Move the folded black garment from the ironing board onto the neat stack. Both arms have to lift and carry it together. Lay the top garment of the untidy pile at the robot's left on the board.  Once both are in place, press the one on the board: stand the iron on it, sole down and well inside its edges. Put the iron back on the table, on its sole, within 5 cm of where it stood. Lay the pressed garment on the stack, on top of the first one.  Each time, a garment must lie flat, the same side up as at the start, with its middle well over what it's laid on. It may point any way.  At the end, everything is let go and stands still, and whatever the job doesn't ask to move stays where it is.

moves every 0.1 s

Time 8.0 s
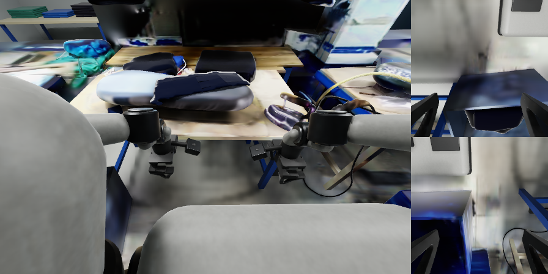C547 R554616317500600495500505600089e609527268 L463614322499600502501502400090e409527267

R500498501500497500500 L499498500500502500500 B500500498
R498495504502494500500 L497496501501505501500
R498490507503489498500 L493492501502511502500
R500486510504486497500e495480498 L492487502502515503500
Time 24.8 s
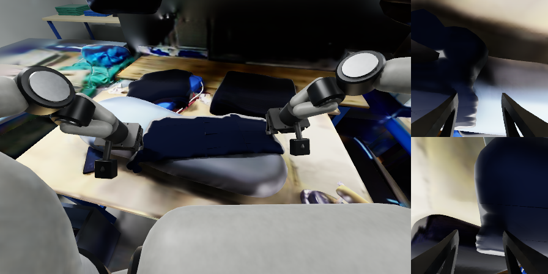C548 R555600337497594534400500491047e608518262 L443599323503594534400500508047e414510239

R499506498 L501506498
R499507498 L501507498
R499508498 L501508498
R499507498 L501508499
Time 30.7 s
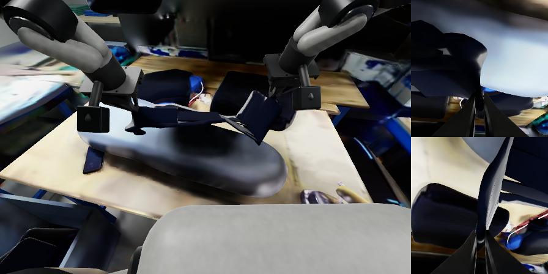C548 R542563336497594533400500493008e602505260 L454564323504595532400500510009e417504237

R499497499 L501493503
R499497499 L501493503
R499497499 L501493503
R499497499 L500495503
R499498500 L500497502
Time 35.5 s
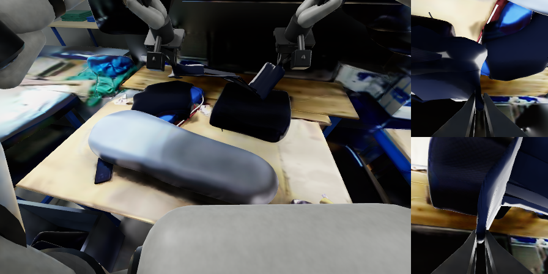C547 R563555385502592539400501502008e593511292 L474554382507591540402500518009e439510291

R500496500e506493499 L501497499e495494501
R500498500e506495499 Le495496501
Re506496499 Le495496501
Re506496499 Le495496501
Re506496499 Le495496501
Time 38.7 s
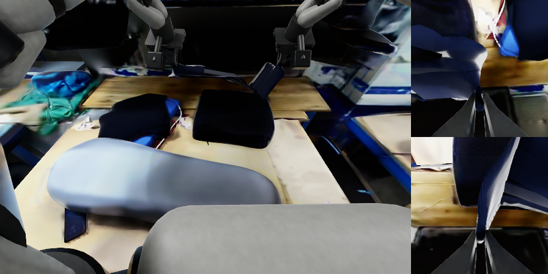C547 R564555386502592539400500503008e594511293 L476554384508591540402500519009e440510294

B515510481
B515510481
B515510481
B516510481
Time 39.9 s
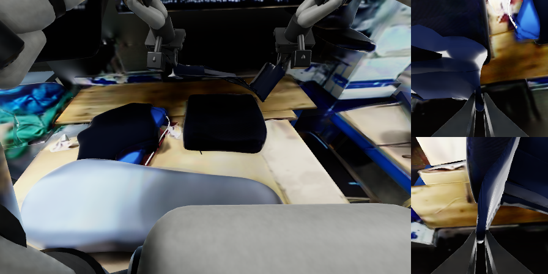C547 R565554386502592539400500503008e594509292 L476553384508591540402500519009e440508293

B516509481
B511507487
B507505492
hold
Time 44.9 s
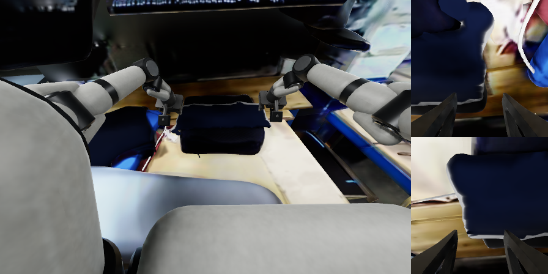C547 R568612397500592538400499502049e591545303 L465613392506592538401501514049e439543300

R464488487496504499500 L505485498496489501500
R461495486496505499500 L507492496495489501500
R463496487496505499500 L506495497496489501500
R474495492497504499500 L505496499497492501500
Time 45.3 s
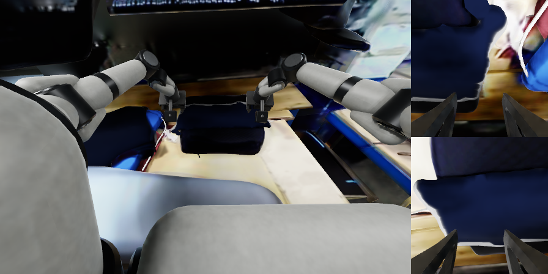C547 R553610390503595531400500510049e590543303 L468609391500595532400501497049e440540301

R480495495 L503496499498495501500
R492496499 L501496500
R498497500 L500496500
R501497501 L499497501
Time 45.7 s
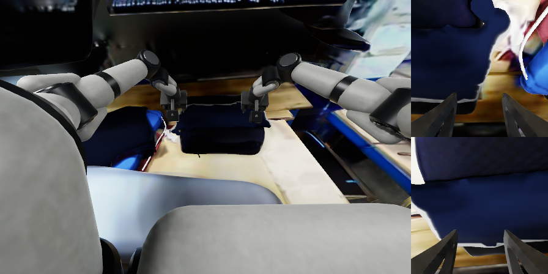C547 R549610389503595531401500510049e589543303 L468609391499595531400501493049e441540301

R501497501 L499497501
R501497501 L500496501
R500497501 L500497501
R500498500 L500498500
hold
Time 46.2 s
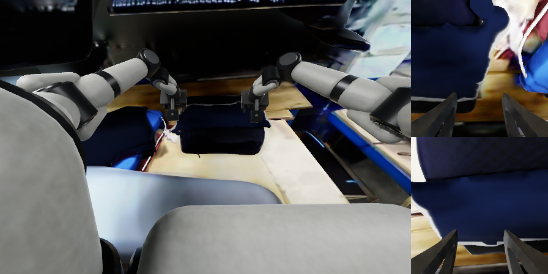C547 R549609390504595531401501510049e589543303 L468609391498595531400500493049e441539301

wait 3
B501505506
B501510511
B502514516
B502516518
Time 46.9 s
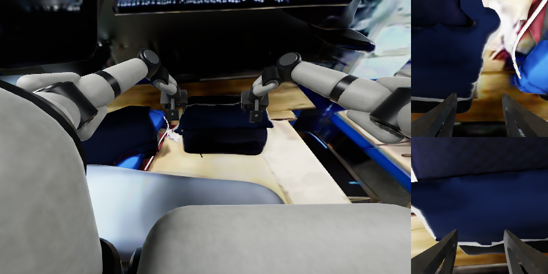C547 R546609392504595531400501509049e587543306 L466608393498595531400501492049e439539303

B502516520
B502516519
B502516519
B502516519
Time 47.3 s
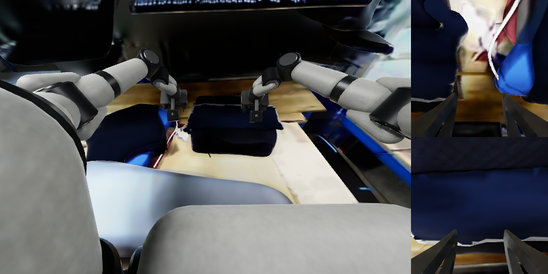C548 R549610387504595531401501511049e588544300 L468609388499595531400501494049e440540299

B502516519
B502516519
B503516519
B503516519
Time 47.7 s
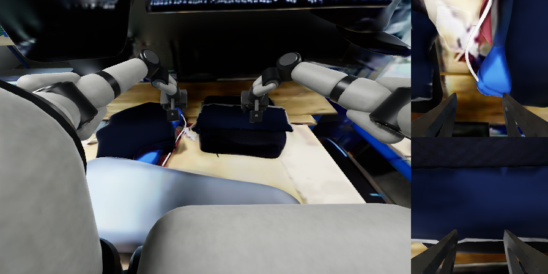C547 R549607390504595531401501511049e589540303 L469606392499595531400500494049e441536303

B503517519
B502517519
B502517519
B502516519
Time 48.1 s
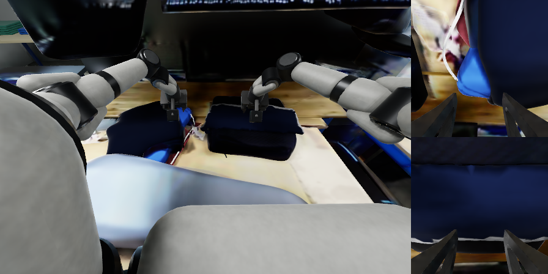C547 R547610390504595531401501511049e587543303 L466609391498595531400500493049e439539302

B502516519
B502516519
B502516519
B502516519
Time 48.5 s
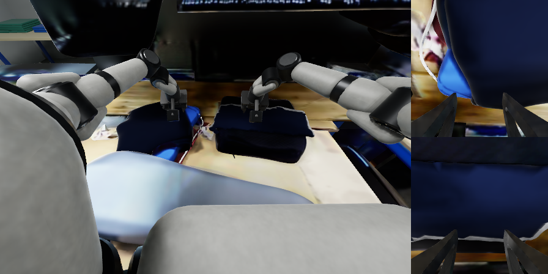C547 R549610389504595531401501511049e588543302 L468609391499595531400500494049e440540302

B503516519
B503516519
B503516519
B502516519
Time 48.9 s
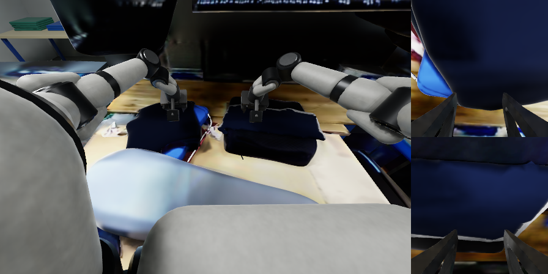C547 R548609388504595531401501511049e588542302 L467608390498595531400500493049e440538300

B502516519
B502516519
B502516519
B502516519
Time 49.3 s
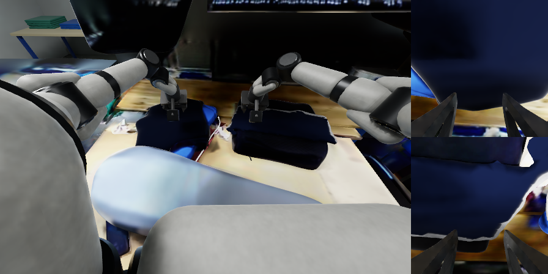C547 R549609388504595531401501510049e590543302 L469609389498595531400500493049e441539299

B503516519
B503517519
B503517519
B502517519
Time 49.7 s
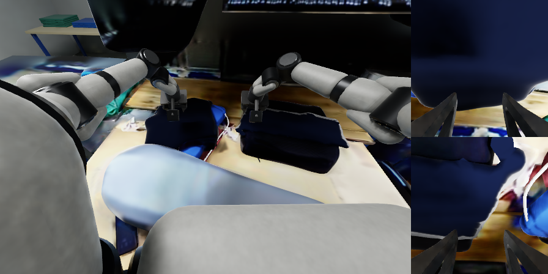C547 R546610386504595531401501511049e586544299 L466609388499595531400500494049e438540299

B502516519
B502516519
B502516519
B502516519
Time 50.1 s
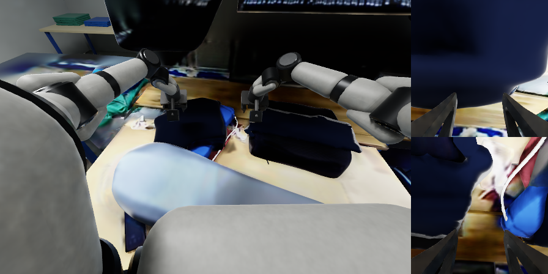C548 R548612387504595531401501510049e589545300 L467611387498595531400500493049e440541298

B502516519
B501516519
B501516519
B501516519
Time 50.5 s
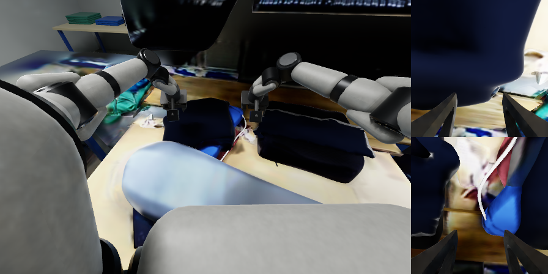C548 R549610392504595531401501512049e588544305 L469610394499595531400500495049e440540305

B501516519
B501517519
B501517519
B501517519
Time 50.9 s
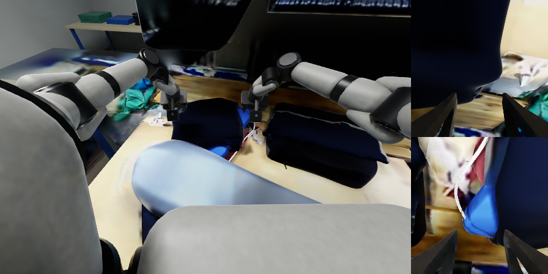C548 R544610385504595531400501510049e585543299 L463609386498595531400500492049e437540296

B501516519
B501512513
B500508508
hold
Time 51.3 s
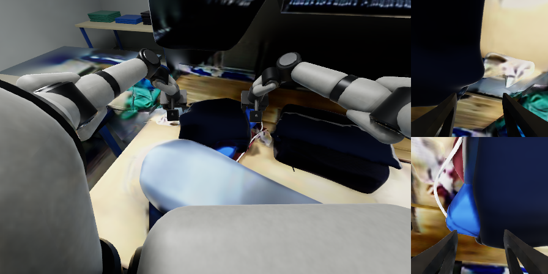C547 R543609390504595531401501511049e583542303 L463608392498595531400500494049e435539302

hold
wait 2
R501501500 L501501500
R501502500499501500500 L501503501
R501504500 L501504501500501500500
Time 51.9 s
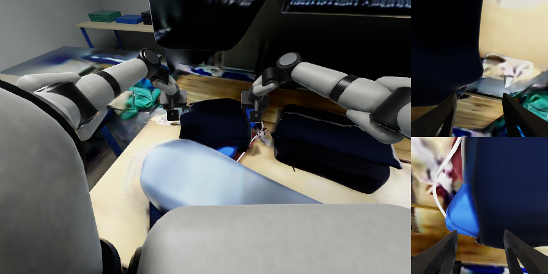C547 R543609390504595531401501511049e583542303 L462608392498595531400500494049e435539302

R500504500 L502505501
R499502499 L503504500
R499503500 L503504500
R500505499500501500500 L503504501
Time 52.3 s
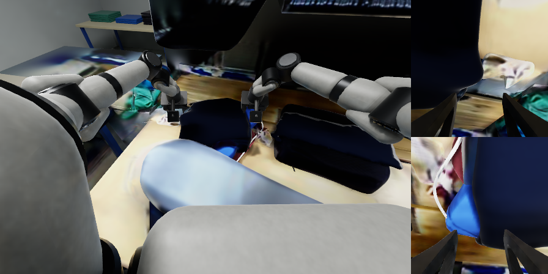C547 R544610390504595531401501512049e583543304 L463610392497595531400499495049e436540303

R500506499 L503505501500501499500
R501507498 L503505501
R501505499 L503503500
R500505499 L503503500
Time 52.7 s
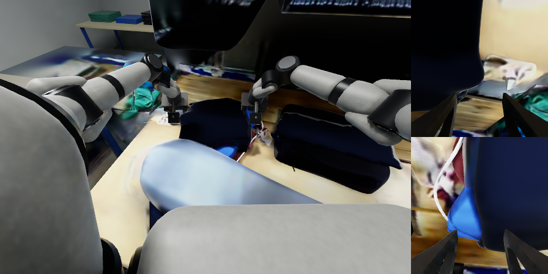C547 R544611390505595530401501513049e583544303 L463611392497595531400499495049e436540303

R500505499500501501500 L503504501499501499500
R500506498 L503505501
R500507498 L504506500
R500505498 L504504500
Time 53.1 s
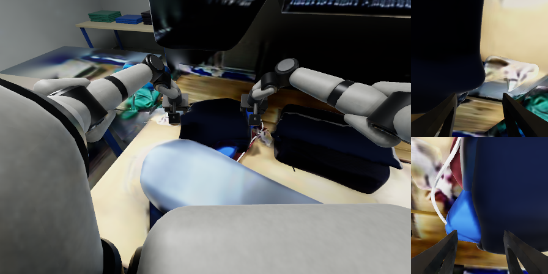C547 R544613390504595530401500514049e583545303 L463613393498595531400499496049e438541304

R500504499 L503504500500501499500
R501505499499501500500 L503504500
R501506499 L503505500
R501506499 L504505501
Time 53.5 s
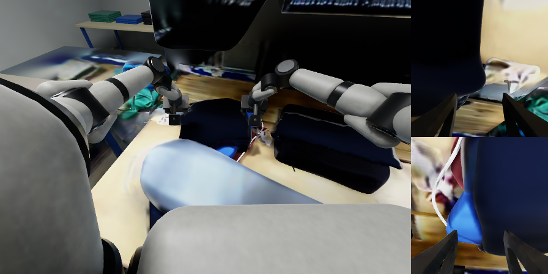C547 R544614390505595530401500514049e583545303 L463615393498595531400499497049e438542304

R500506499 L504503501
R499505499 L503503501500501498500
R498505499 L503504501
R499506499 L502505500
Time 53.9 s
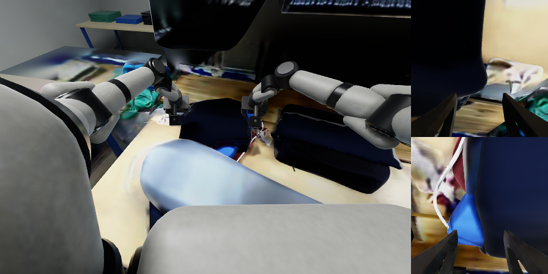C547 R545616390505595530401501515049e583546303 L464616394499595531400499497049e439543304

R499507498500501501500 L503506499
R499506498 L503504500
R499506498 L502504500
R499505499 L502504500
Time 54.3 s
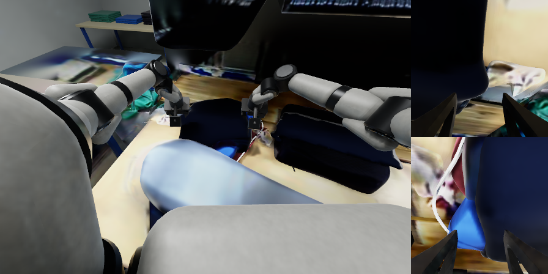C547 R545618389505595530401501516049e583547303 L464618393499595531400499498049e439544305

R499506499 L502505500500501499500
R499506499 L502506501
R499505499 L503504500
R498505500 L503504500
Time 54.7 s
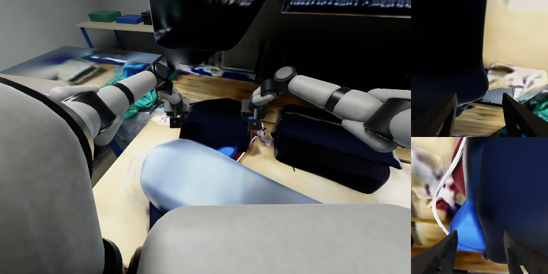C547 R545619389506595530401501516049e583547303 L464619394499595531400499498049e440545305

R497505500 L502504500
R497506499 L503505500
R498506499 L502505500
R498505499 L502503500
